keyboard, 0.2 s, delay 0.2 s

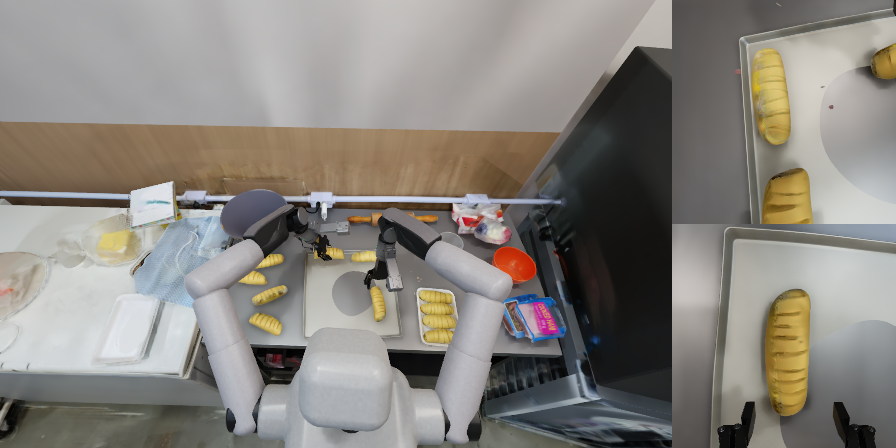R 154 941 465, -5 96 -26, -99 -8 -8, 64. L -27 939 606, 41 90 11, -5 14 -99, 43. Camera 1018, 0 78 62, 100 0 0

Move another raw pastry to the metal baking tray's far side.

R> s1 L> d1 f2 x6
